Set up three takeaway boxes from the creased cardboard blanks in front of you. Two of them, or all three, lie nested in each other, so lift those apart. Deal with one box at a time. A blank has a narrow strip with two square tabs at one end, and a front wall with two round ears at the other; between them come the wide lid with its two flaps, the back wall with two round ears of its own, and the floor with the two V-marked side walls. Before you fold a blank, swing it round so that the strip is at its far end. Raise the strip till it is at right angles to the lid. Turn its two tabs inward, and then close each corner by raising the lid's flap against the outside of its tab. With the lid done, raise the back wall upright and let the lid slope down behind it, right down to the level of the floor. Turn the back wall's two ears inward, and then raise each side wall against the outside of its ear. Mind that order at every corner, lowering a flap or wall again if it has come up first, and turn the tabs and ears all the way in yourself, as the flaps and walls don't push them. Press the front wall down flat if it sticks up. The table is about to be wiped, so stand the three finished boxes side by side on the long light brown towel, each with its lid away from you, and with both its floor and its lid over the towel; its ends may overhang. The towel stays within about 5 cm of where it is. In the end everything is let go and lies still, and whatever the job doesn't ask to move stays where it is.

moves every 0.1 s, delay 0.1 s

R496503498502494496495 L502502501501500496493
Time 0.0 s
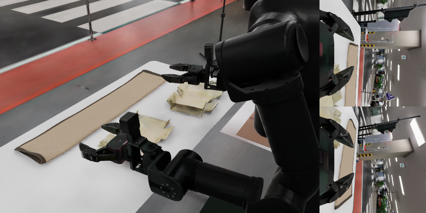C532 R504633535406504532533508594095e637617467 L445642443416507555554497584094e572619363

R493507496504487492495 L505503503502501492493
R491505497506484491491e515497555 L506502503502501491487e494497482
R491504498506485491493e514493560 L506502502502501491490e489497477
R490506495507484491490 L508503505501503491486
R490507494506484491493 L508503505502502490490
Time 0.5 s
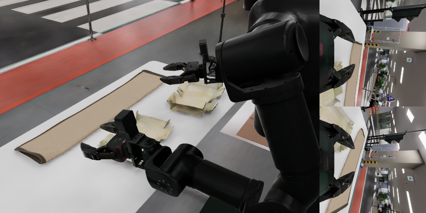C532 R501637533402516511511498599086e641615484 L447644444419517556554486583081e570619358

R490507496506484491491 L506502503502501491487e489498484
R490506497506484491493 L505502502502500491490e484497480
R490506497506485491491 L506503504501502491487
R490506497506485491493 L506501506502502491490
R490507497506484491490 L504500503502501492486e486498489
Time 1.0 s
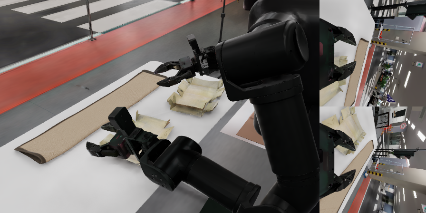C532 R497641530407533486481490598074e636612504 L451647446424529559552473581064e566618353

R490507498506484490493 L504501503502501491490e483497486
R489507498506485490491 L505503504501502491487
R489505497506485491493 L505501504501501491491
R490506497506485491491 L504500502499502493487
R489506498506485491494 L504500503498503494491e481498491
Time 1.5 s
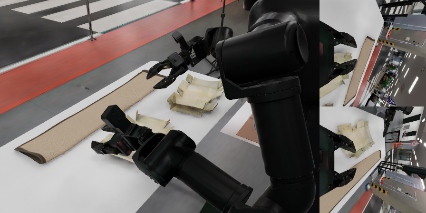C532 R493646527421550465453487587062e625607520 L454649447432540561548463579046e561618350

R489506498506485491492 L503501502497503494487e478498490
R489506498506484491495 L504502503496504494491
R489506498505484491492 L504501504496504494488
R488505498505485492494 L503500503496503494491
R488505497506485492492 L503500503497503494488
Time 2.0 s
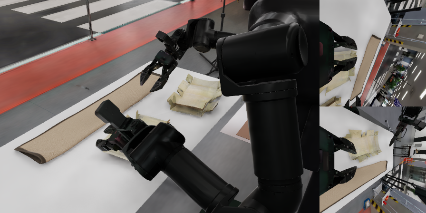C532 R489650524443566450428490569051e608601530 L457651449441553562548461579030e553618348

R489506496506485491494 L503500504497503494491
R488505497506485491492 L502501503496503494488e480501503
R488505497505484491495 L502501503497503494491e479500504
R489505498505486492492 L502502502497503495489
R490504499505489493494 L502502502497503495493
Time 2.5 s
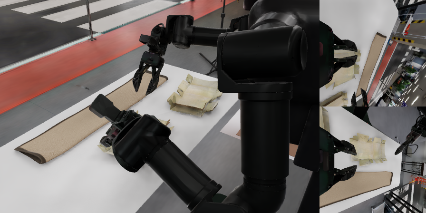C532 R485655522472579445410499543041e586594532 L461653451453563561548460578012e544618351

R492503498504490494500 L501501502497502496500
R493503498503491495495 L500500501498502496491
R493503499503491495500 L502501502499502496492
R494503499503491495500 L501501501498502496500
R494502499503494496500 L501501502498501497500
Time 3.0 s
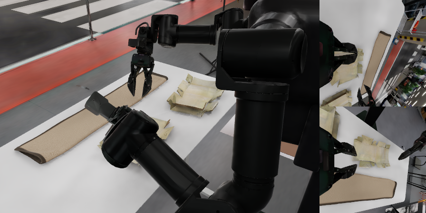C532 R482657520490584446404506527034e571588528 L463654451461570560548459578000e539619354

R497500500501498498500 L498499502
hold
hold
hold
hold
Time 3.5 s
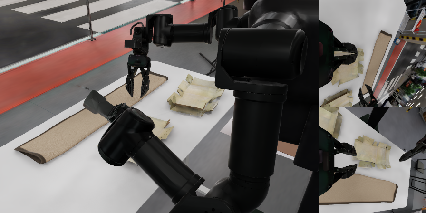C532 R481657520492584447404507525034e566586526 L462653452461570560548460578000e538619355

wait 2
R500515497
R501528495
R502524494
R502520495
R500519495
R501520494
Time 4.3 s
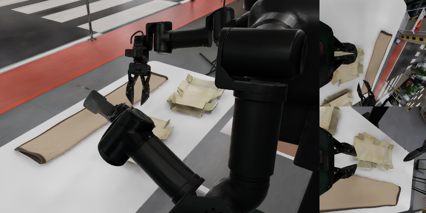C532 R482667518492584447403507525034e563587523 L462653452461570560548460578000e538619356

R500514496
R499510496
R499508496
R499508495
R499508496
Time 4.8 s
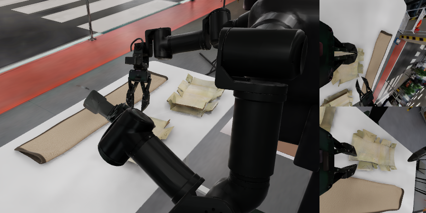C532 R482673516492584447404507525033e559587519 L462653452461570560548460578000e538619356

R499507496
R499506496e497499497
R499504497
R501503500501500499482
R500500500501500500482
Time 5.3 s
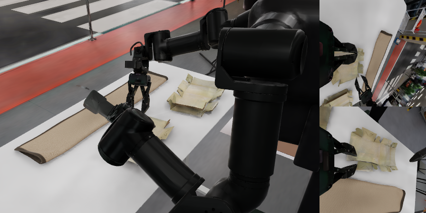C532 R482676514493584447404508525032e557586517 L462653452461570560548460578000e538619356

R500500499501500500471e508504506
R501501498500500500480
R502502499500500500489
hold
hold
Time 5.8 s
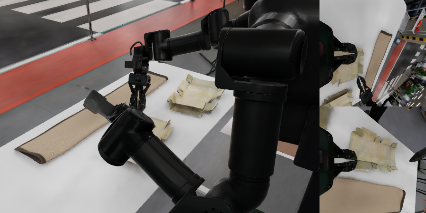C532 R482675514493584447404507525002e559587518 L462653452461570560548460578000e538619356

hold
hold
hold
hold
hold
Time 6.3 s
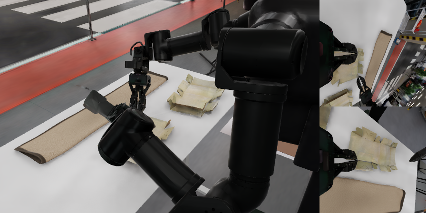C532 R482675514492584447404507526002e562588520 L462653452461570560548460578000e538619356

hold
R511499501500508500500
R522498501500516500500
R533497500500520500500e582529532
R537497497500521500500e576522522
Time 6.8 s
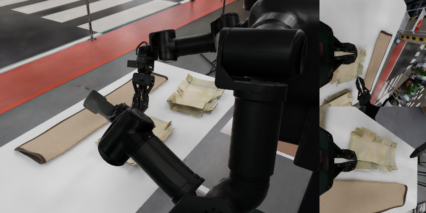C532 R485675515485585449408508539002e573593525 L462653452461570560548460578000e538619356

R535497494500520501500
R531498493500518501500
R529499491499518500500
R528499491499519500500
R527499490499519501500
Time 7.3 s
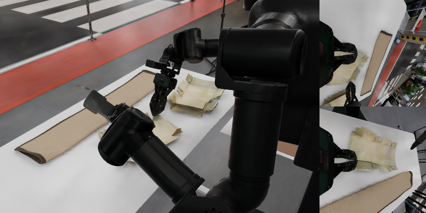C532 R502675513466585459431507572002e605602529 L462653452461570560548460578000e538619356

R526499489500519501500
R526499487500519500500
R524498484499519500500
R522498482498520500500
R521498482498520501500
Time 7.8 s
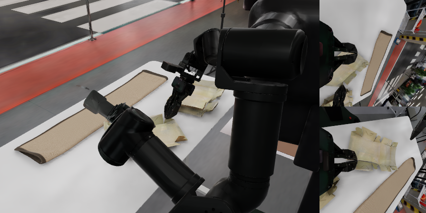C532 R514675508454585475461507592002e621609518 L462653452461570560548460578000e538619356

R519498480499519501500
R518499480499520500500
R516498478499520501500
R515498478499520501500
R514499477498520500500
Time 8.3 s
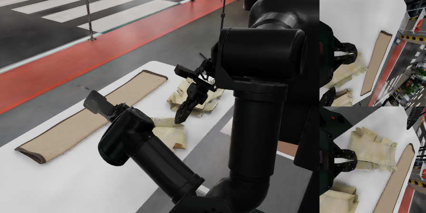C532 R523675499448585493496506600002e630617493 L462653452461570560548460578000e538619356

R512499477498519500500
R507499485498512501500
R505500486498510501500
R504500490500512500500
R504500485499511500500
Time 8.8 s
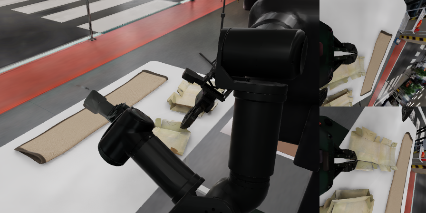C532 R527675492447585506521507598002e633619470 L462653452461570560548460578000e538619356

R502500488499507500500
R502500491500506500499
R501500493500507501499e505496491
R501501492499507501499e507497496
R503502498500507500500
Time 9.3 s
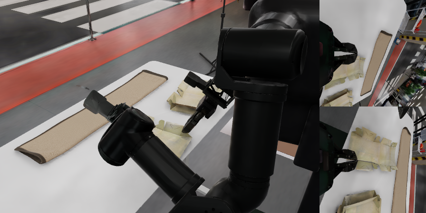C532 R528675486448585511532508594002e634617460 L462653452461570560548460578000e538619356

R503502497501506500499
R502502496500505500499
R501502497
hold
R501501502
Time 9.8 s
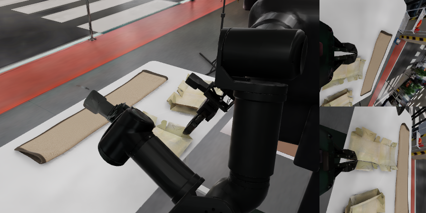C532 R528675485448584515539508592002e636616459 L462653452461570560548460578000e538619356

R501501502
hold
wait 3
R501501500500500499522
R500500500500500499522
R499499500500500500518
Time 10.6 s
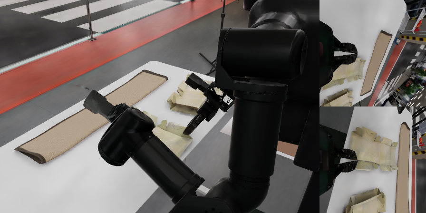C532 R529676485449585515539507592010e636616459 L462653452461570560548460578000e538619356

R497498500500500501507
hold
hold
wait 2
R498485501498500505500
R495470502497500510500
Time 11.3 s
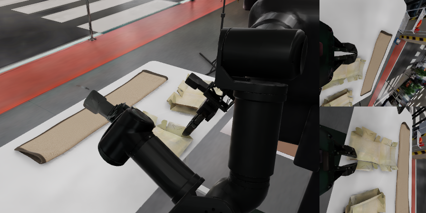C532 R528675485448584514539509592022e636616459 L462653452461570560548460578000e538619356

R497471505498501509500
R487484508497504509494 L510503511498502499500
R474492513495506510494e496504509 L519505523496503497500
R474497513495506508500e493506513 L521504528497503497500
R474497519496507508491 L520503528497503497500e491502516
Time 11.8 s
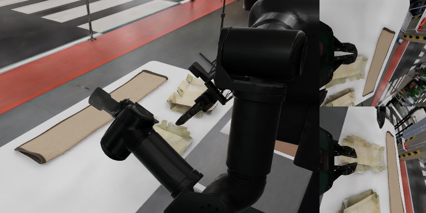C532 R520665487435575511541522588018e638615460 L467655457464573558548462579000e537620360

R472496515495508509492 L521505526496503497500e489501514
R474496513495507508495 L519505524496503497500
R485498508497504505500e498504514 L511502516498502498500
R488499508498503504491e501503517 L509501513498501499500
R488500507498503504491 L509503511498501499500e490498501
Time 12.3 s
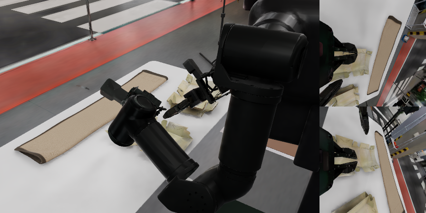C532 R509663494426566514546535581005e634617464 L474657467469579553549465580000e534621368

R486498506498503504500 L512502514499502498500e488497498
R488498504498503503500e499502513 L506504508
R490498504498502503500e502502519 L506502508498501500500
R493501504500501502500 L505502506
R494500503499501502500 L505500507499501499500e491497499
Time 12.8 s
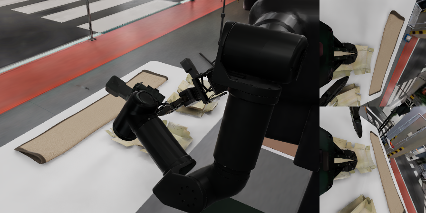C532 R504662496423563515548540578000e634618470 L479658472472580552550466580000e531621369

R494499502499501502500e502501515 L504501506e488496497
R493499503499502502500e503500520 L502502505
R495501502 L503502503
R497500499
Re502499505 Le495498499
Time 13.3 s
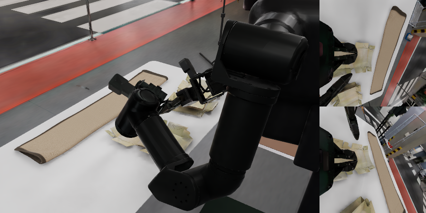C532 R501661497422561516548542577000e634619475 L481659474473581552550466579000e529620370

Re503499505 Le495498499
hold
hold
hold
R493507502 L489501510498501497500
R485513505 L478502520496502495500
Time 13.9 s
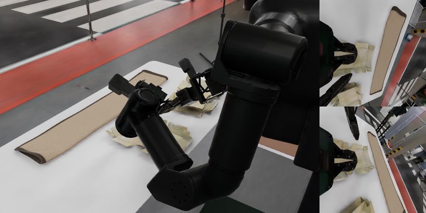C532 R500662498422561516548542577000e633619477 L480659475474582551550466579000e526619370

R482513504e487504521 L472500524497502496500
R481512504e487503526 L473499524497502495500
R482514505500498500500 L473501524497502495500e461477528
R483513504 L473499524497501496500e462475524
R485513505 L473503522497501497500
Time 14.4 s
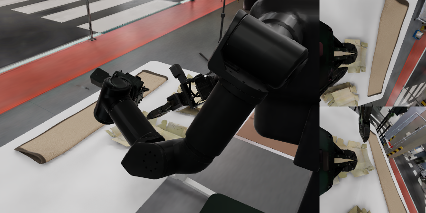C532 R491669500422561515548542577000e626621484 L467661487484587547549466580000e510611387

R485514503e488501516 L474506525497501496500
R488513502e490500519 L478507523497501497500
R492514503 L481511523498501498500
R495514500 L484516522e482472526
R496513500 L487516519498501499500e484473524
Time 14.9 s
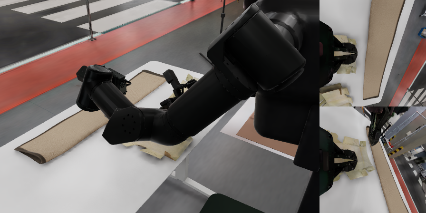C532 R486675501422561515548543577000e622621489 L458665498490589545549465580000e500601399

R498508499e498499510 L491517508
R499504500e500498513 L495516501
R500504500 L499516498
R500503499 L499513499
R500502500 L500511500
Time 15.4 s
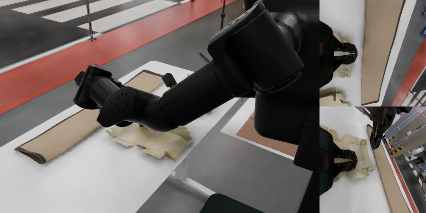C532 R485678501422561515548543577000e620621492 L456674501491589544550466580000e497595405

R501503500e501498508 L499509500
R501503500e501498510 L500508500
R502504500 L499508500e496496499
R502504500 L499508500e496495499
R502504500 L497508496
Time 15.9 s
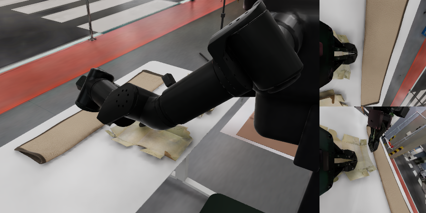C532 R485678501421560514547543577000e620620494 L456677502491589544549465580000e497594406

R502504500 L498504497
R502504499 L498501499
R502503499 L498501499
R502503500
R502503500
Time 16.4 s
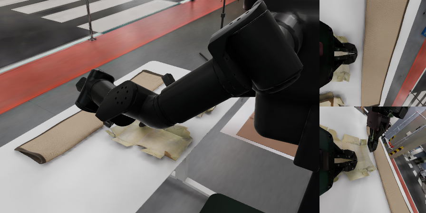C532 R485678501421560514547543577000e620620494 L455678502491589544550466580000e496594405

R502503499
R502503499
R502503500
R502503500
R501503500
R501503500
R502503500
R502503499
R502503499 L504500498
R502504500 L507499495
R502504500 L511497495
R502504499 L512494495
R502504499 L514490495
R502504499e500498507 L515488493
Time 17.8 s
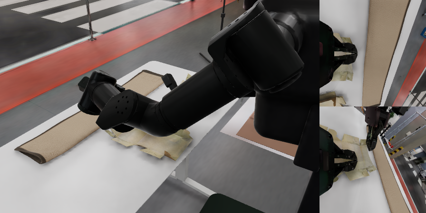C532 R485679501421560515547543577000e620620494 L458676499490590543549467580000e497597400

R502504499e500498508 L518491491e501509479
R502504499 L521496489e502509478
R502504499 L517502491
R502504500 L512505494
R502504500 L501495491499505502521
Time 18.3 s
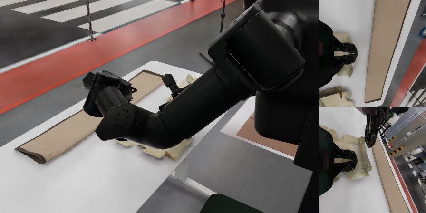C532 R485679501421560515547543577000e620620496 L463671496489589545549466580000e497600392

R502504499 L493485487500508505521
R502504499 L488483488500507506519
R502504499 L495486488501507507522
R503504499 L504493485502508507517
R503504499e501498505 L508499482502508506512
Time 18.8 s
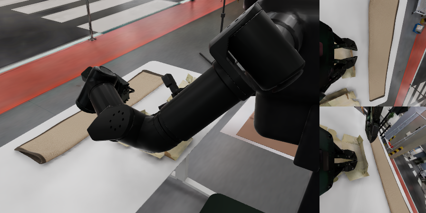C532 R485679501421560515547543577000e620620496 L460665491486587547561470573027e495598386

R502504499e501498506 L508501489500505503505
R502504499 L507500492500504502516
R502504499 L506499493501504503515
R503504499 L505500490501504503512
R503504499 L506500492501504502505
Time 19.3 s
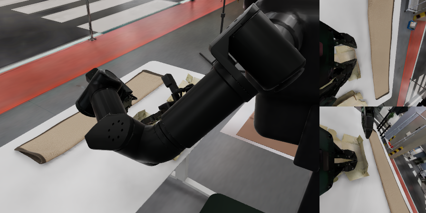C532 R485679501421560515547543577000e620619498 L462664485484585550569474568047e495599377

R503504499 L504500493500504502500
R503504499 L505500493500503502500
R503504499 L505500493501503502500
R503504499 L504501495
R503504499 L502501497
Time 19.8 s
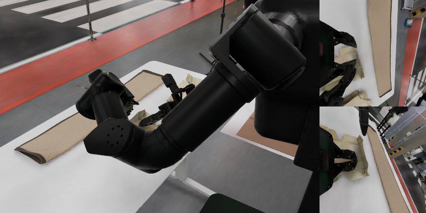C532 R485679501421560515547543577000e620619498 L464664482483584552573476563049e495599372

R503504499 L502500500
R503504499 L502500500
R503504499 L502500500
R503504499
R503504499
R503504499
R503504499
R503504499
R503504499
R503504499
R503504499
R503504499
R503504499 L500515500
R503504499 L500529500
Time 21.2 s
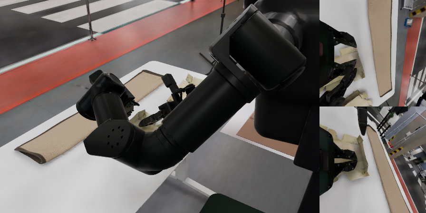C532 R485679501421560515547543577000e620619498 L464664482483584552574475563049e495599372

R503504499 L504526500
R503504499 L506513502
R503504499 L508503507
R503504499 L512502509
R503504499 L516501511500497500485
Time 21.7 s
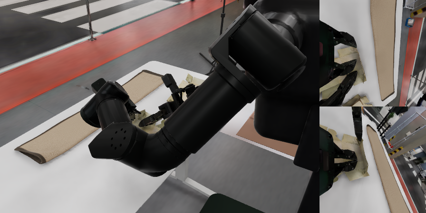C532 R485679501421560515547543577000e620619498 L466672482483584551573476563049e497601373

R503504499 L517500511500494500485
R503504499 L515501510501493499485
R503504499 L511501509501493499492
R503504499 L504497499503493497515
R503504499 L501492493506494494517
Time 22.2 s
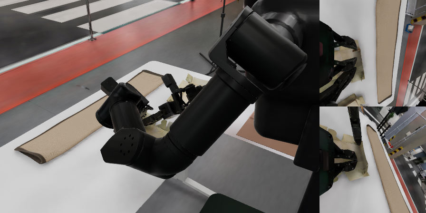C532 R485679501421560515547543577000e620619498 L471672486478584550566475571035e502606374

R503504499 L492495487507492495534
R503504499 L489499489507491495526
R503504499 L490501489507492495537
R503504499 L488500489507492495526
R503504499 L492515494504493497520
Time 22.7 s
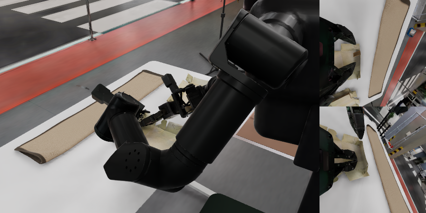C532 R485679501421560515547543577000e620619498 L467670481478579557553460575077e505608366

R503504499 L497529500501494499510e514512507
R503504499 L505524503499497499500e512510509
R503504499 L507511504
R503504499 L504499504500500500482
R503504499 L506496504500500500482
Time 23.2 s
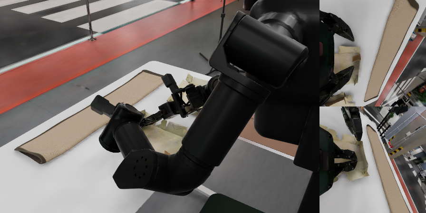C532 R485679501421560515547543577000e620619498 L466677481476579557547458578092e509611367

R503504499 L508493505495500504472
R503504499 L507491504489500507480
R503504499 L509491509486501509472
R503504499 L507492511485501510480
R503504499 L509494513485502509470
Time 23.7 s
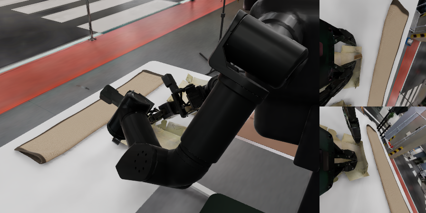C532 R485679502421560515547543577000e620619498 L469675481465585539549481585051e510611375

R503504499e500499505 L507495511485502510478
R503504499e500499505 L502496506487502509471
R502504499 L500497502489503507479
R502504499 L496498498489503507472
R502504499 L496498498489503508480
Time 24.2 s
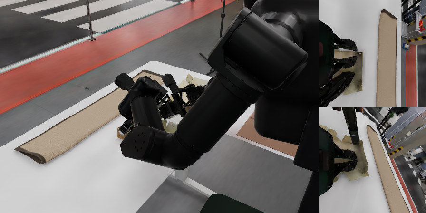C532 R485679502421560515547543577000e620619500 L470674482454587520553509584011e509611387

R504489500500497499514 L498498500494502505489
R505474501500494499514
R503463503501494501512
R498460516505492501528
R499465526508488499525 Le493495500
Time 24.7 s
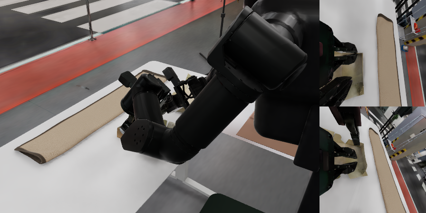C532 R488672501423563508542541581015e622616506 L470674482451586516554515583001e508610390

R497472526508492500518 Le492495499
R490482527508490501519
R486494528509486499514
R488493528508492500510
R489497514504496501506
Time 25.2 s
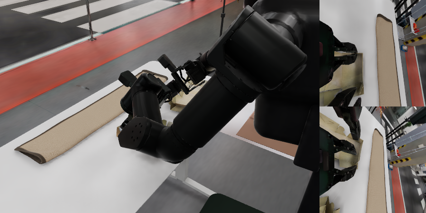C532 R487667515425566502526527593046e619609520 L469673482450585516554516583001e507609390

R491507503502495501500
R492511503501497501500
R493510499 Le493495499
R494505495 Le493495499
R495501493
